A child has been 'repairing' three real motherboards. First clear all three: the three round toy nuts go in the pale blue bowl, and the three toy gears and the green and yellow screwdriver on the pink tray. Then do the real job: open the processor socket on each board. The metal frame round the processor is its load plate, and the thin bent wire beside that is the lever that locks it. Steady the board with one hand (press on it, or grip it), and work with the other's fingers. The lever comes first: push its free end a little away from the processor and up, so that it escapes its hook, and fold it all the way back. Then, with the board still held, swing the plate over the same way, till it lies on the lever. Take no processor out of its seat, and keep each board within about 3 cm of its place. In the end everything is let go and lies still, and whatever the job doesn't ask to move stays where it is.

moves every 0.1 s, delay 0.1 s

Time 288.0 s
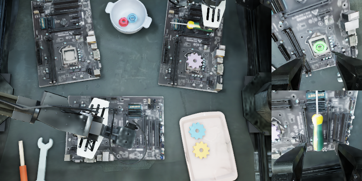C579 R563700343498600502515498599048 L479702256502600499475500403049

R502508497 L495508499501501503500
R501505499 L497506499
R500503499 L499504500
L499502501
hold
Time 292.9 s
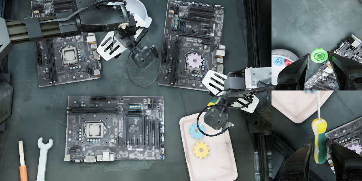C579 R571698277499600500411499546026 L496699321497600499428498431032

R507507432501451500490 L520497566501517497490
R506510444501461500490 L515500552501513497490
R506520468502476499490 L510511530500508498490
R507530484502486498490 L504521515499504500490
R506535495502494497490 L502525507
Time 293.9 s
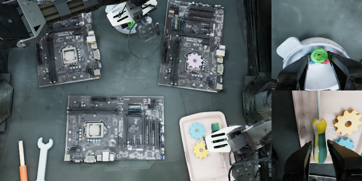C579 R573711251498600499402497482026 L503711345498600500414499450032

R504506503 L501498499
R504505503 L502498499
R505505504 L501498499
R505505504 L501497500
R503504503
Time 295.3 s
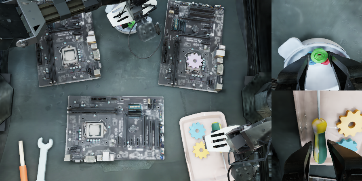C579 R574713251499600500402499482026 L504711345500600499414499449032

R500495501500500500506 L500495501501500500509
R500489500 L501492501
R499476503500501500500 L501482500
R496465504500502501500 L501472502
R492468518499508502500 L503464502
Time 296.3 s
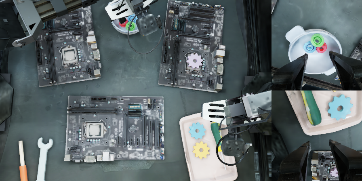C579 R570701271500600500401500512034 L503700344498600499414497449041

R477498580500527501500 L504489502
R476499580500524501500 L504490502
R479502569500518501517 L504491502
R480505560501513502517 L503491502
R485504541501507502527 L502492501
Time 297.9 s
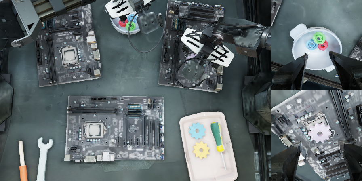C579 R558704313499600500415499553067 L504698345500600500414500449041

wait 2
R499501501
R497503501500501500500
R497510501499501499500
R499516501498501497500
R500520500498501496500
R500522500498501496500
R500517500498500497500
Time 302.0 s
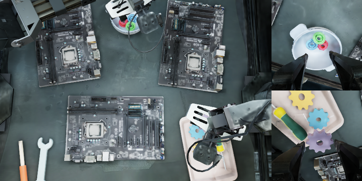C579 R561700257501600501408500539054 L504698345500600500414500449041

R506502419499494502490
R505504431499497501490
R505516457
R507526475501500499490
R505531489
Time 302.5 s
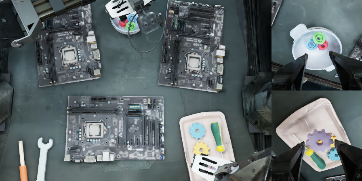C579 R564704229500600501406500534054 L504698345500600500414500449041

R504534496
R501524498499500501490
R498514497
R499507498
R501504499
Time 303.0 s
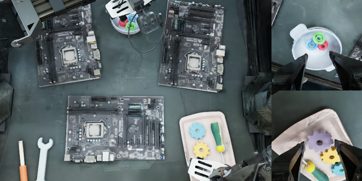C579 R563714227500600500406499535054 L504698345500600500414500449041

R502502500
R502501500
R502501500
R502501500
R502501500
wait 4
R500500499500500500514
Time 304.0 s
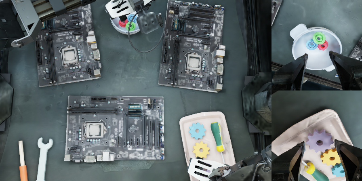C579 R564715227500600500406499535054 L504698345500600500414500449041

R500500499500500500508
R500493499500500500506 L502500500
R501487499 L503500500500499499500
R500471499 L507501501499496497500
R498458498 L511501500499494496500
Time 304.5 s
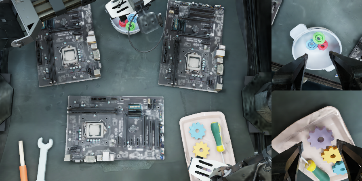C579 R564713228501600502406500535062 L504697345500600500414500448041

R496461509498495502500 L515501500499491494500
R495470520499490502500 L518503501499490493500
R490483541499483501500 L523506500498487491500
R489493561500478500500 L527507500497485490500
R488497578501474501500 L531508501495483489500
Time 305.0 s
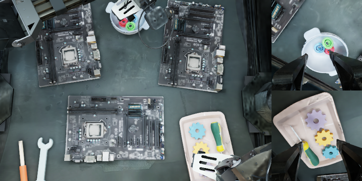C579 R563701236499600500401499516062 L511696345511599500424508435041

R488499586501473501500 L534507501494481487500
R488500590501474500500 L537506500493480486500
R489500592501475500500 L538506502492478486500
R491500592501475499494 L538506501490479486496
R491500591501474500494 L538506500489480486500
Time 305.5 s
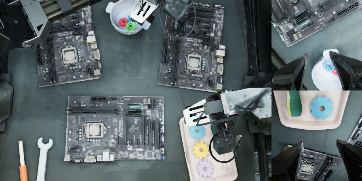C579 R557700273499600500405499470061 L525696345531595498450514415041

R491501590501472499492 L535507501489481487492
R488500590501470500494 L532509501489483488494
R490500579501472499491 L528510501490486490492
R491501569500475499494 L525512502490487491495
R494508547500482500491 L521514503492489492493
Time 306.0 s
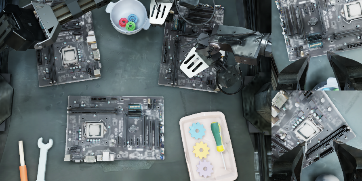C579 R552701310499600500430499429047 L539697344549587494476507403030

R496515532500489500494 L517516504493491493495
R497521517500495500491 L513518504495494495492
R498524509500499500494 L509520504496495497494
R500520505500500500491 L505521505497496498492
R503516503500500499494 L503520504498498499495
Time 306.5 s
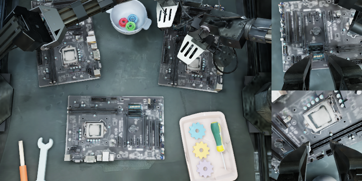C579 R549708320498600499441499419034 L545702344556582493486501401018

R504509502 L499522504499499500493
R504505502 L498523503499499501495
R504503501 L498520504499499501495
R504502502 L499516504
R504501502 L498516505500499501493
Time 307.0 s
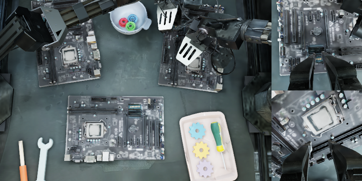C579 R549711320498600499441498419030 L546707344557582492487500401007

R504501502 L498514505500499501495
R504501502 L497512504
R503501501 L497511504
L497510504
L498508504
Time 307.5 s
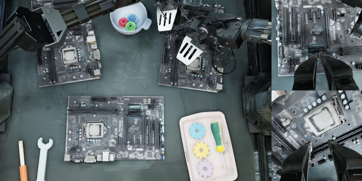C579 R550712320499600499440499420030 L546708344557582493488500401000

L498508504
L498507504
L498506503
L498505503
L499502502
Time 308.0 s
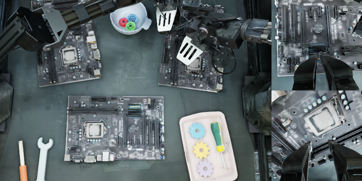C579 R550712320499600499441499420030 L545710345557582493488500401000

hold
hold
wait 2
R503505500499501498500 L501501500
R506510499499501496500 L501502500
R505509499499501496500
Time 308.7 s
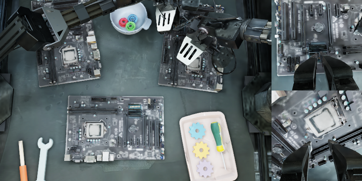C579 R551712320500600499441499420030 L545712345556582493488499401000

R504509498499501497500 L501500500
R504509498498501497500 L501501501
R503508498 L501502501
R503506498 L500504499
R503506498499501498500 L500506499
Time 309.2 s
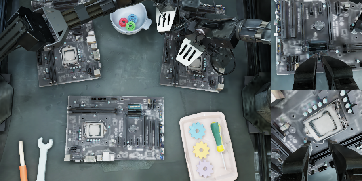C579 R552715320504600497441500420029 L545712346557582493488500401000

R503506496 L500508499
R502505496498500499500 L499509499
R500502497 L499511499
R499500498499501501500 L498513498
R500501497 L497513498
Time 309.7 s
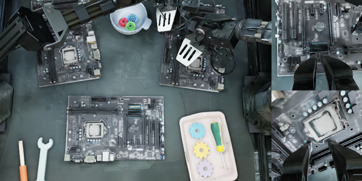C579 R552715320504600497441500420029 L546712346558581494488500401000

R500501497 L497513498
R500501497 L497511497
R500501497 L497512497
R500501497 L496513498
R500501497 L496513497
R500501497 L496511498
R500501498 L496511498
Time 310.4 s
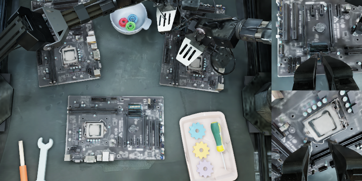C579 R552715320503600497440499420029 L546712346559581494489500401000

L497511498
L497511497
L496511498
L497511497
L496511498
L497511497
L496511498
L497511497
L497511497
R503503500499499499486 L497511497
R506505501499499498486 L496512498
R500504499499500499491 L496511498
R494501497500499499493 L497512497
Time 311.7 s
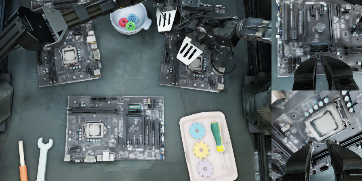C579 R552715320503600496439499421023 L546712346559581494489500401000

R495499497502499499493 L497511497
R497497496505498499493 L497512497
R498494496510498498490 L497511497
R499492496514498498490 L496511498
R499489497518498498490 L496512499
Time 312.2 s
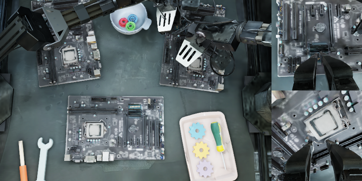C579 R552715320504600504439506421023 L546712346559581493489500401000

R499488497521498498490 L497511499
R499487496523498497490 L496511498
R501487495523498496490 L496512499
R497490496511497499514 L496511499
R493492499499498502513 L497511499
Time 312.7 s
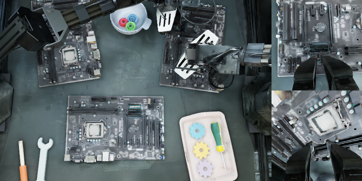C579 R552710319508594533439531427024 L546712346559581493488500401000

R494496500488499503509 L496512499
R495496504484500504500 L496512499
R495497503481501504500 L496512500
R495498501480502503500 L496511500
R494495499480504503500 L496512500
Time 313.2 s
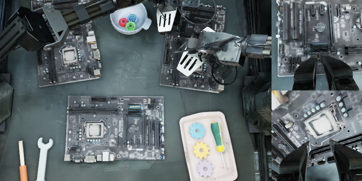C579 R553711317507599512441514421035 L546712346559581493488500401000

R492492498480506504500 L496512500
R491487494481508504500 L496512499
R489484491482509503500 L496512500
R488482479488509505500 L496512500
R487482468492509507500 L496512499
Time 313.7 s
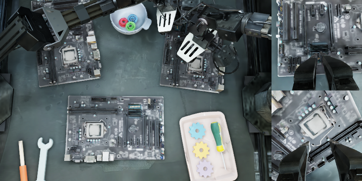C579 R552708316503599484432491427036 L546712345559581493488500401000

R485486460499508505500 L496512500
R484492456504506502500 L496512500
R487500464509505500500 L496511500
R490505473510506500500 L496512500
R493513480510508498500 L496512500
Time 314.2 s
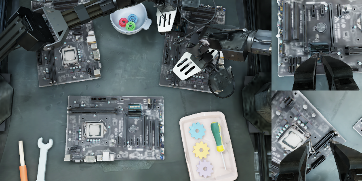C579 R548706299499599485423490437036 L546712345559581493488500401000

R494518486509509498500 L496512500
R496517492509508498500 L496512500
R495513497510507499500 L496512500
R495507502507507500500 L496511500
R496506505504507500500 L496511500
